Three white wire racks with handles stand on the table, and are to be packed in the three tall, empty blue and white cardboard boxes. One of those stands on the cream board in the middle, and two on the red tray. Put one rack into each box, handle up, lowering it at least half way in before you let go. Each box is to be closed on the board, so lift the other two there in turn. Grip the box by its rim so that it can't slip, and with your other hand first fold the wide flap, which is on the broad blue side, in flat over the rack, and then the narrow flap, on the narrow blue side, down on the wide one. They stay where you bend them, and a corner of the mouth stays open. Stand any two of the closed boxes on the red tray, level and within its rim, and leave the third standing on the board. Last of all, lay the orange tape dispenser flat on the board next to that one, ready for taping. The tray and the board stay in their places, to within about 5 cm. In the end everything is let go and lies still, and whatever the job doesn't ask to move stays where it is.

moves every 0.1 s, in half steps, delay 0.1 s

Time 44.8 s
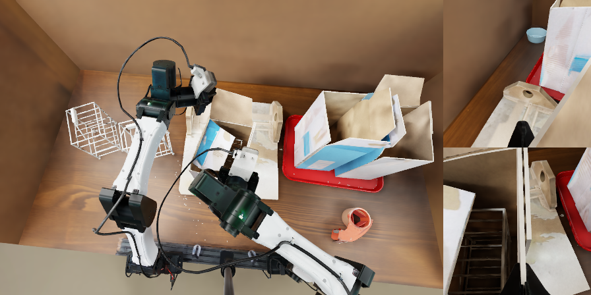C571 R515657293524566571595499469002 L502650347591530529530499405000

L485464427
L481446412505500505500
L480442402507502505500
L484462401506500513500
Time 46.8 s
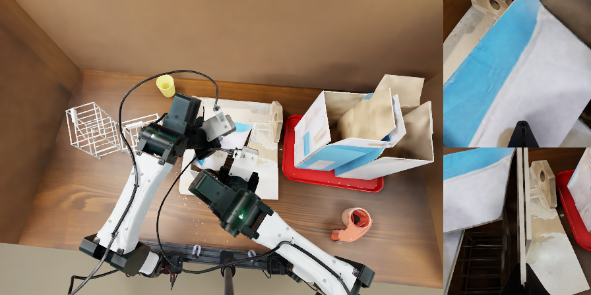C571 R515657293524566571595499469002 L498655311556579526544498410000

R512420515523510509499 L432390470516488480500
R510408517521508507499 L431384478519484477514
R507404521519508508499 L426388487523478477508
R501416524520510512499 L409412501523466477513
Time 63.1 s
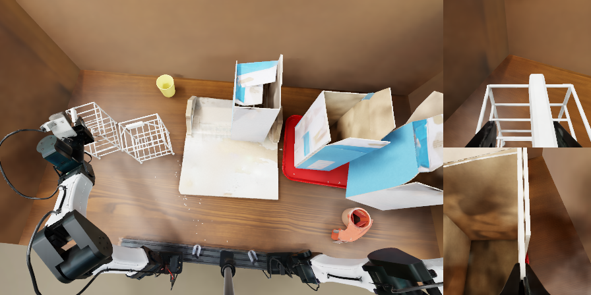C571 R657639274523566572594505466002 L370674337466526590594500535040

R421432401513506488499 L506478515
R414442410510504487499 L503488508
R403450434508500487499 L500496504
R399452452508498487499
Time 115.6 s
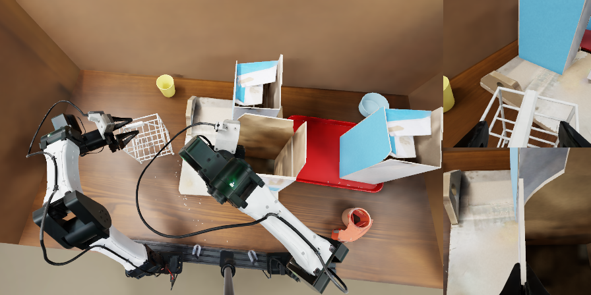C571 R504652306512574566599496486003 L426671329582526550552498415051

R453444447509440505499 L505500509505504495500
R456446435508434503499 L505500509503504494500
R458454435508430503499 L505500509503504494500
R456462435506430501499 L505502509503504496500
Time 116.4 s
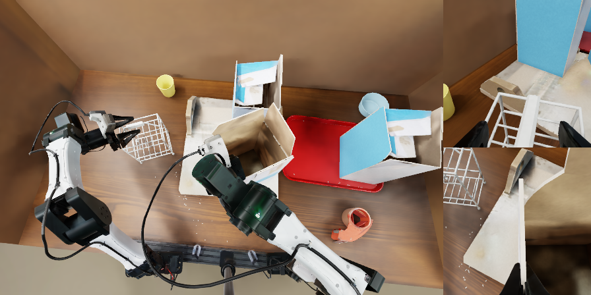C571 R494649292472575560590498543003 L427671330584523549550500414051

R467470444507426507499
R471472449507426507499
R480476468507428509499
R483478476509426509499
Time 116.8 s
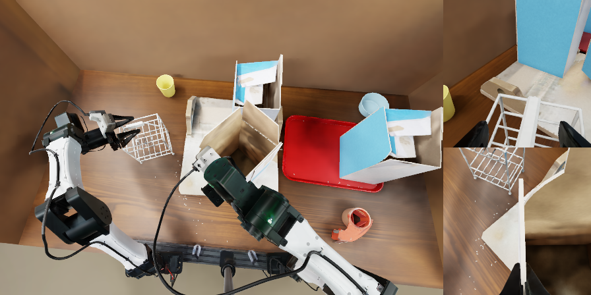C571 R490650285454576546571500571003 L427670331584523549550500413051

R484482484509426511499
R484486486510426513499
R482502486509440511499
R480520486507452509499
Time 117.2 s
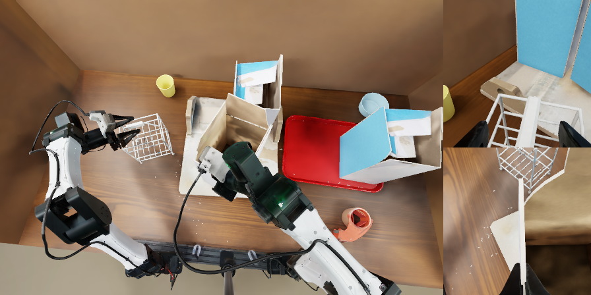C571 R492652285442575530547501588003 L427670331584523549550500413051

R478528487505468509499
R481526490505478509499
R483514492505486509499
R489510489503492506499
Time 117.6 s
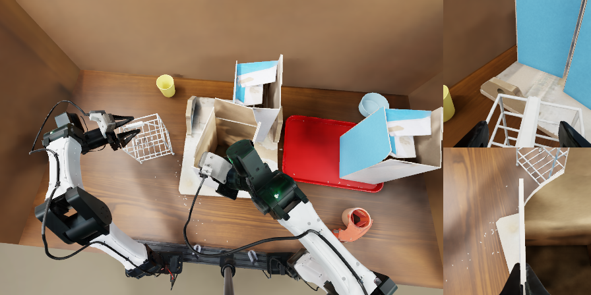C571 R491659284436573523534500594003 L427670331584523549550500413051

R487508492500492504499
R485508494500492502499
R483508494498492502499
R483508494498492502499
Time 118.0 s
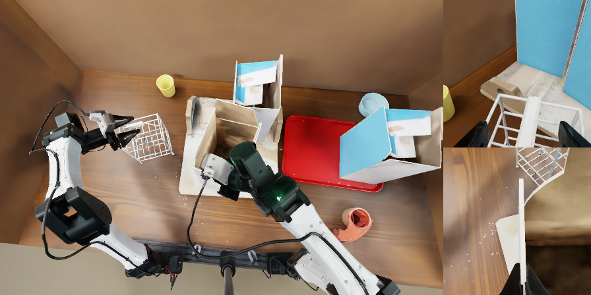C571 R491659284436573523534500594002 L427670331584523549550500413051

R483506494498492502499
R483506494498492502499
R483506494498492502499
R483506494498492502499
R483506494500492502529 L500500500498500500460
R483508494498492502529 L500500500498500500460
R485506494498494502518 L500500500500500500470
R488498498 L498502500500498500487
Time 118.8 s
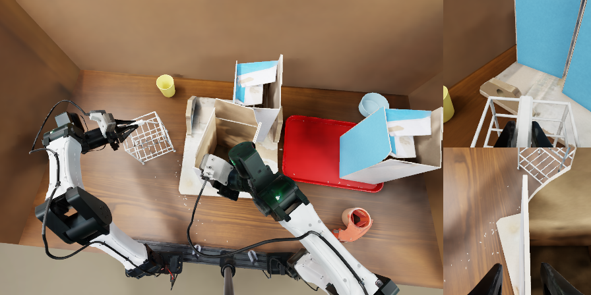C571 R491660284435573522532500595030 L428670331585523548550500413010

R490500499 L496504499498498500490
R494500499 L498504496498498500490
R496500499 L498504496500500500490
R498486498 L498504496
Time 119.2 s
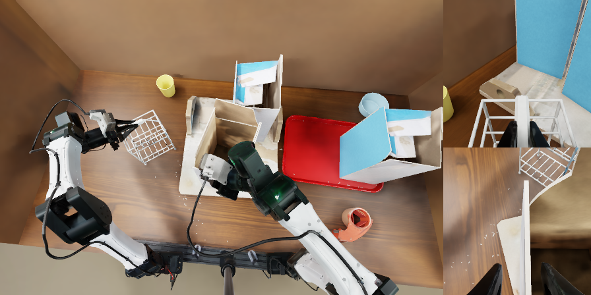C571 R490660284434572522532500595030 L428670331584523549550499413010

R500472500 L500504496
R504436503500502504500 L504458498511502493490
R507400505505504509500 L510412497522504483490
R507378509510506513500 L511388495522502485490
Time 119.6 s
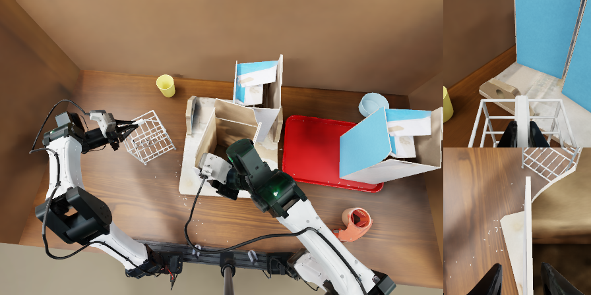C571 R491657283436575519532503595030 L428670330585523548549499413010

R507380511512506515500 L509366495523502487490
R508408531510506517500 L521340475521500489490
R510430551508506519500 L531320458523498491490
R508444565507504521491 L548302432522496495490
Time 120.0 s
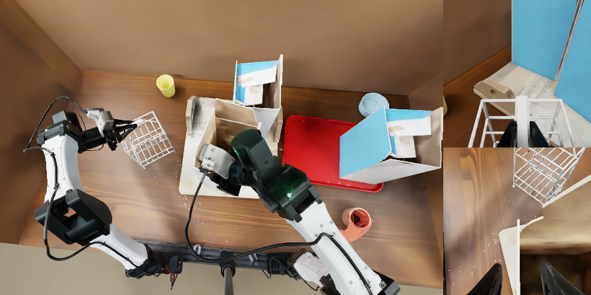C571 R491644287432570523533501594030 L428665329584525547550495414010

R505444572509502523491 L563282407518494496490
R486448564511500521495 L575280390513494494490
R472452552512498519500 L584294385509494493490
R459458541510498515500 L586316382505492493490
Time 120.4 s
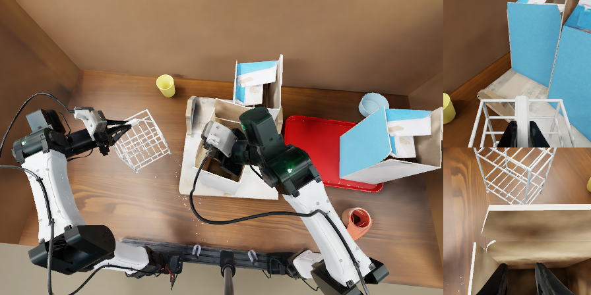C571 R489642300427563525535503594022 L435641315579532553556499417010

R456462538508500513500 L584328385505492495490
R463464529507502511500 L586336378505488495490
R472464516507502509500 L588338378508488497490
R493460495507504509500 L589334374512486499490
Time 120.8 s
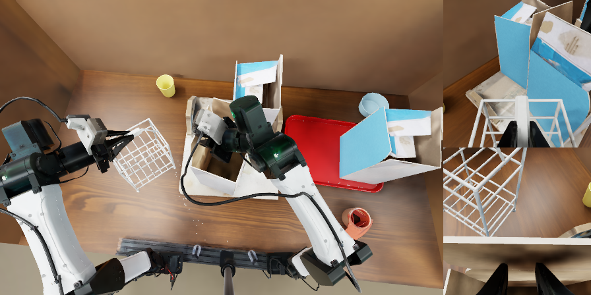C571 R483642307425561526534503594022 L445625301573538557563497422010

R514456484507508511500 L591338370512484499490
R544458462508514513500 L591346370513484494490
R571452441510520515500 L587356372511482493490
R599438425516534516512 L577364377512480486490
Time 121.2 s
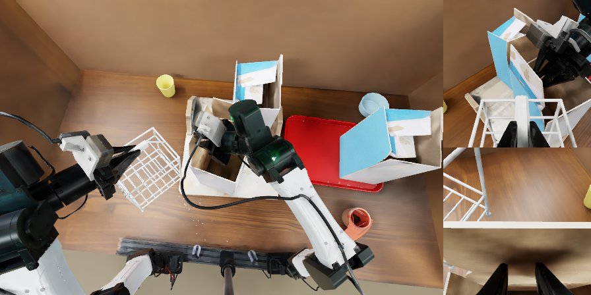C571 R484643304424558527536503593022 L457607286568539563568501426010

R620436425520550518512 L566372383512478480490
R636446429522564517520 L550382399513478474490
R645460434520572518514 L534386415514476470490
R650472441521576522510 L523396445514474466490
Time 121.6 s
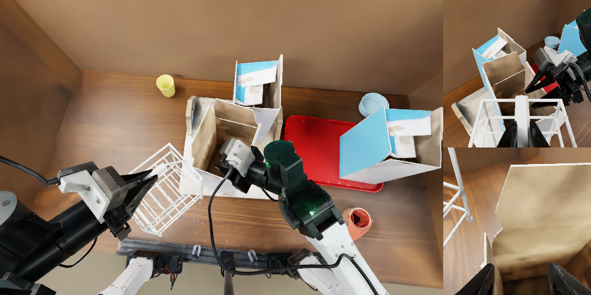C571 R500637289426548547552497585043 L472592270568534565569499428010

R650476443521578526500 L514400468514472464490
R643482448521574526500 L512406500514468464490
R637482455521570526500 L513410525513466462490
R615484466519560524500 L528418559518458466490
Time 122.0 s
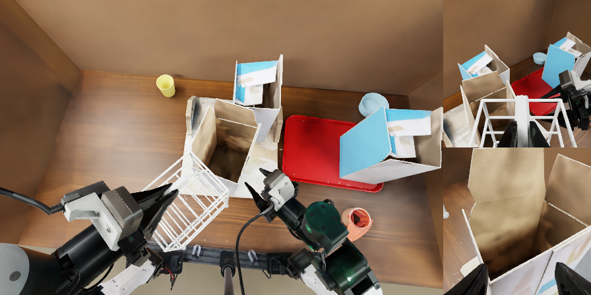C571 R521636278441533574577495563050 L483583265571526566569492428010

R601486471517552522500 L534428580520452467490
R578484482514540518500 L532448593521446475490
R561486488510532513500 L522466598518442484490
R541482493507522511500 L507482592517446492490
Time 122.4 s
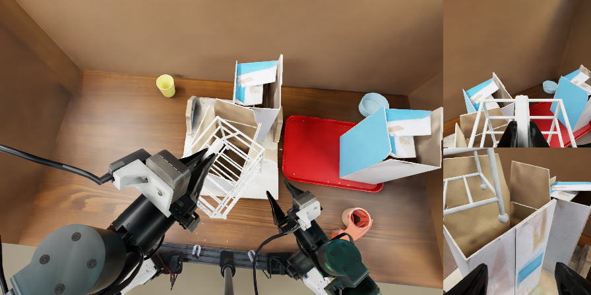C571 R533636272455522587589498546050 L497578279562514578579491439010

R532482494505516509500 L494484583518450496490
R526484495505512507500 L480484563518458500490
R521484493505510507500 L474480550518464500490
R521484493505510505500 L469472530516472498490
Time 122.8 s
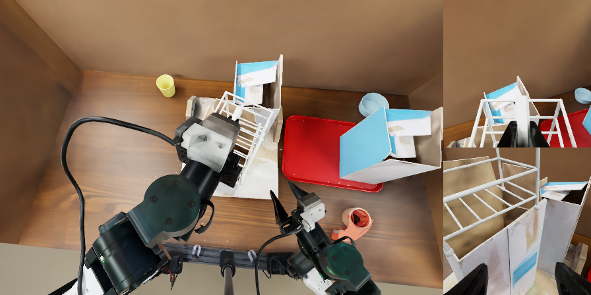C571 R535636272458521588590499543050 L506587296543515589590499457010

R521484493505510505500 L470468518516478496490
R518488496505508505500 L464456504515484492490
R512492497502506504500 L459448497515486490490
R506496497 L459446491515488490490
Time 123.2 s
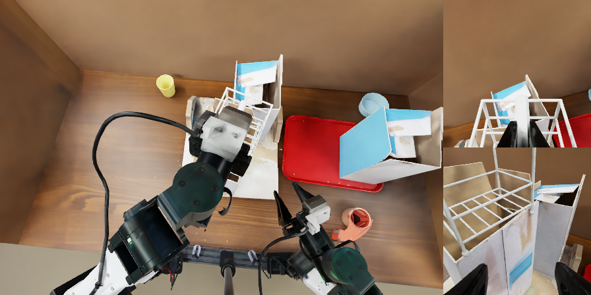C571 R537634272461518590592500540050 L508590299539516591592501460010

L459444491515488490490
L457444491515488490490
L457444491515488490490
L459446491513488490490
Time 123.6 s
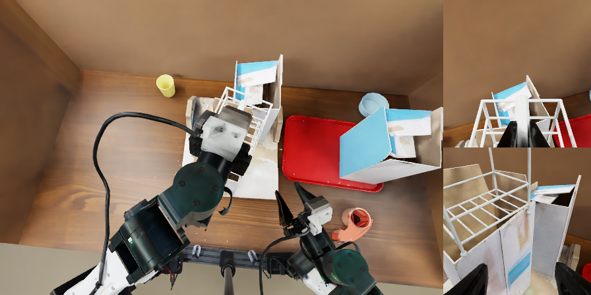C571 R538634272462518591592500538050 L507590300538515591592502461010

L464452488511492491490
L468456486509496491490
L476460485507498491490
L480464484507500491490
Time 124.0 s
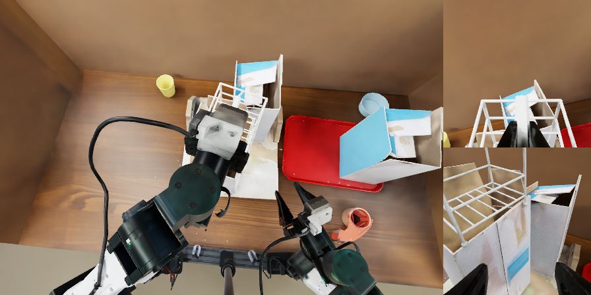C571 R538634272462518591592500538050 L505587300534512593594503465010

L486474488505502491490
L495490493
L506504501
L515514506
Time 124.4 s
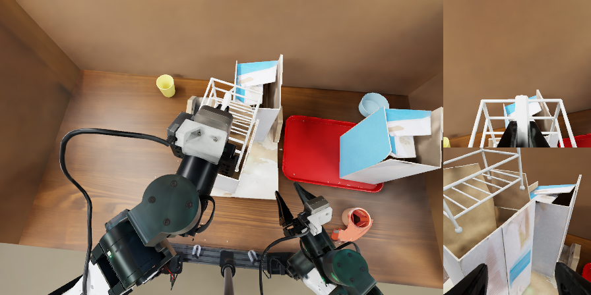C571 R538634272462518591592500538050 L500581298533507594594500467010

L517516506
L517516506
L515516506
L515516506
L515516506
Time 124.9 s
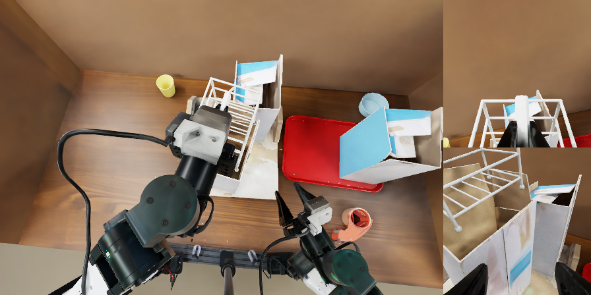C571 R538634272462518591592500538050 L500581298534507594594500466010

L513516506
L511514507
L509512507
R501498508500498500500 L491472495503498496490
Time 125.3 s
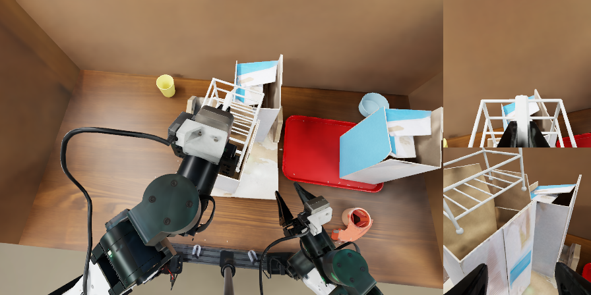C571 R538634272462518591592500538050 L502582298535507594594500465010

R500498514500496500500 L475432481510498487490
R498498516500492500500 L471410475513498488490
R492498517502490500500 L468398468515498490490
R488500514500490498500 L463412460519498504490
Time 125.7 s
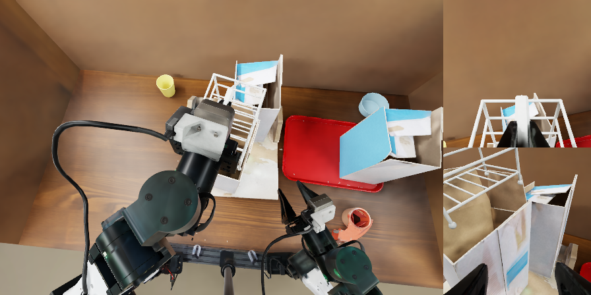C571 R540633273463518591593501537050 L501576298535505594594498465010

R485504508500490498500 L463432460522498515490
R489504507500494498500 L449448448522498528490
R493504507 L432454438522498532490
R495504509 L428452424519504520490
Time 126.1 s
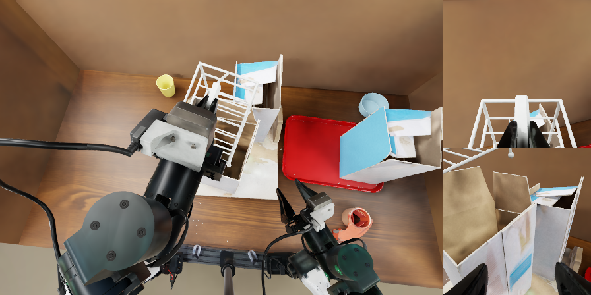C571 R539633273460517590591501540050 L496567293535500594593507465010

R495504509 L426446408517510504490
R497508508 L441440401515516488490
R499508506 L456438405513518476490
R499506504 L481456428505516477490
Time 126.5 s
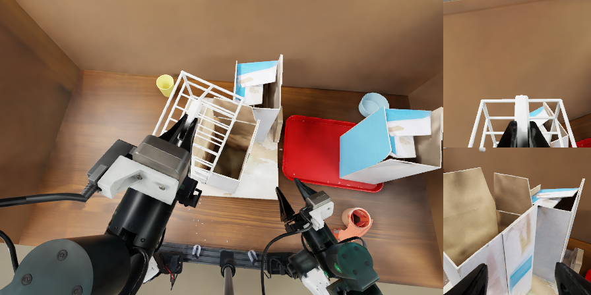C571 R538633274460517590591500541050 L488561280542495591590511459010

R498506502 L504476453500512480490
R500506502 L528500484492506485490
R500506502 L541514503488502487490
R500504500 L549534534485494492490
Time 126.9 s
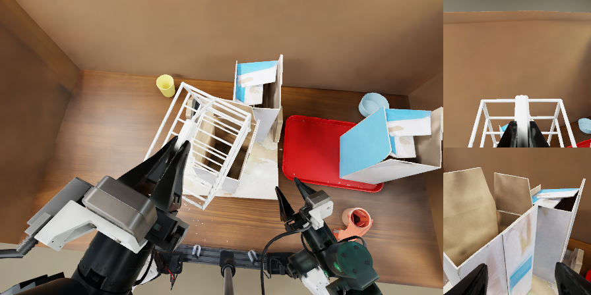C571 R538633274459517590591500541050 L490558275546491588589501454010

L557554555483490496490
L554570576482486502490
L539578588482484504490
L523576584485484506490
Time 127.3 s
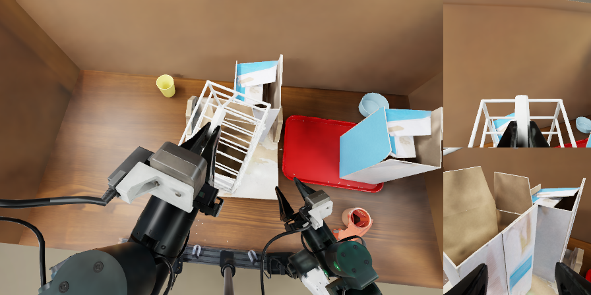C571 R538633274459517590591500541050 L499568286539499592592497461010

L519572574489488505490
L517564558491494507490
L516558548491498507490
L510542533493500507490
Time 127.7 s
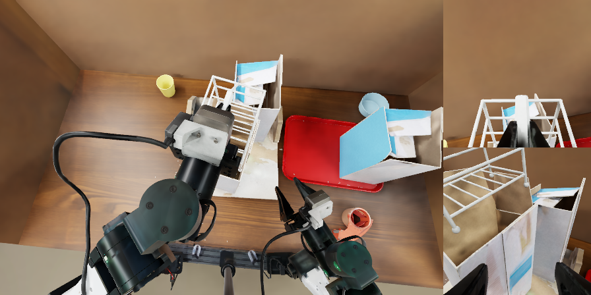C571 R538633274459517590591500541050 L502581299533508594594500467010

L509532523495500505490
L507518511
L504508503
hold
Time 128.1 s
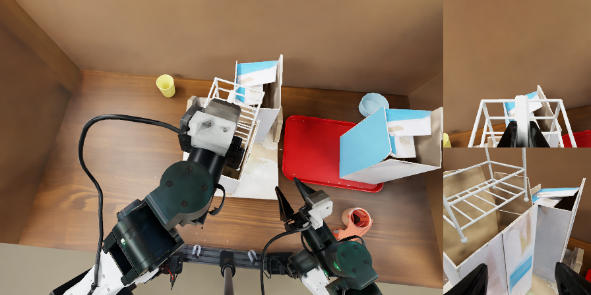C571 R538633274459517590591500541050 L503586302533511594594501467010

L498496500
L496496500
L496496500
L496496500
L498496500
L498512502
L497528504498498500490
L495560505495498505490
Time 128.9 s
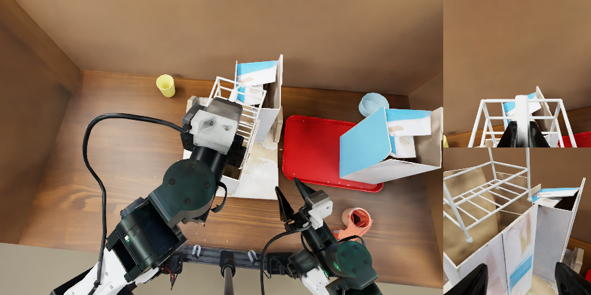C571 R538633274459517590591500541050 L504587303533510594594500467010

L486574498492498503490
L481570494496500499490
L479564491496500497490
L479562491498500496490
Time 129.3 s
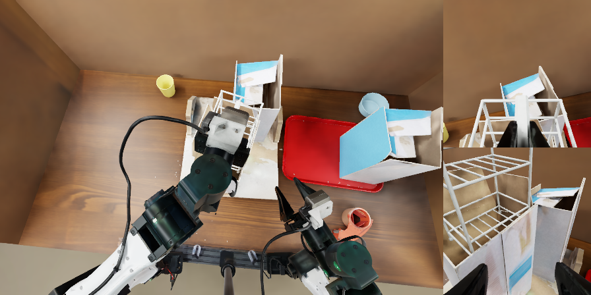C571 R538633274459517590591500541050 L507606307532518593594503467010

L481566492498500496490
L481568494496500497490
L483570494496500499490
L483568494498500498490
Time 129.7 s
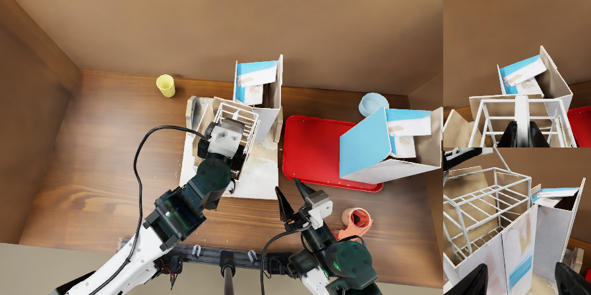C571 R538633274459517590591500541050 L506621308531522592594503467010

L485566492500500496490
L483566490500500496490
L482566488
L484560488
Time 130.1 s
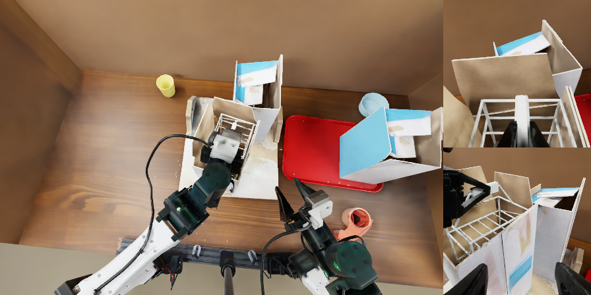C571 R538633274459517590591500541050 L506640309532525592594502467010

L484552488502500498490
L484530488
L485510490
L487486492503498494490
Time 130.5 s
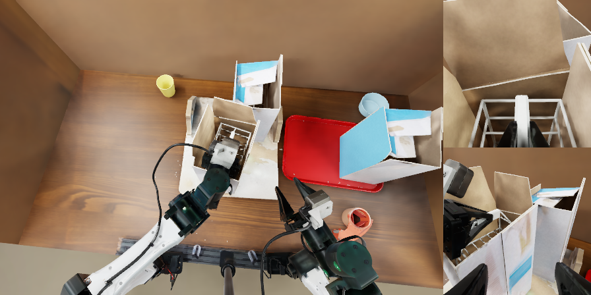C571 R538633274459517590591500541050 L506651309532527591594503466010

L487480492
L487480492
L487478492
L487480492
